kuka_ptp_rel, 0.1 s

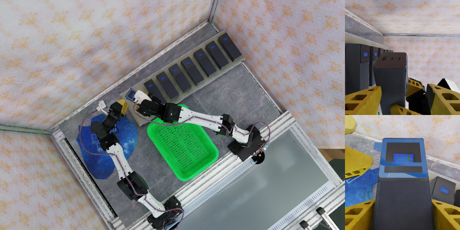R joints 36 128 128 -46 15 13, 508 0 213, 69 18 -70, 26 -97 1, 55. L joints -4 135 107 25 68 -87, 562 73 224, 25 -97 -4, 2 -3 100, 52. Camera 241 35 1424, 10 -9 -99, -66 -75 0

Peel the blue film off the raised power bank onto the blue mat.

R: PTP_REL {A1 0.00, A2 -0.01, A3 0.07, A4 -0.05, A5 0.00, A6 0.00}
R: GRIP(13.4)
L: PTP_REL {A1 -0.32, A2 0.11, A3 0.20, A4 -0.05, A5 -0.34, A6 -0.06}
L: GRIP(51.9)
